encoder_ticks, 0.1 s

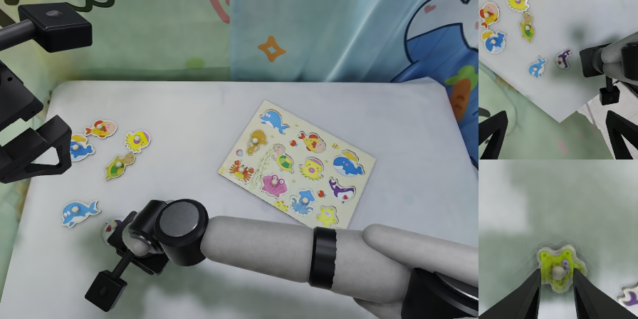R joints -44 22 -79 -102 -28 14 -73, 291 85 24, -23 13 -97, 53 85 -1, 28. L joints -101 42 -80 -92 82 81 -23, 398 148 316, -2 -3 -100, -69 -72 3, 89. Camera 251 -48 607, 37 -7 -93, -5 -100 6
1544,2293,1151,886,1727,2204,1218,28,903,2520,1138,1002,2977,2971,1786,89

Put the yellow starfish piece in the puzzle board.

1552,2294,1153,892,1724,2196,1228,28,903,2520,1138,1002,2977,2971,1786,89
